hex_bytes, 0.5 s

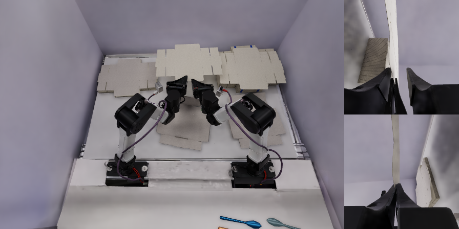R 88 813 626, -10 5 99, 0 100 -5, 2. L 37 804 631, 13 3 99, -2 -100 4, 28. Camera 964, -3 88 46, 100 4 0

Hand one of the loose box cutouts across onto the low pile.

7F88097FC7FA7E97FDFFF7FD7FD7FE80B80A7F4FFF
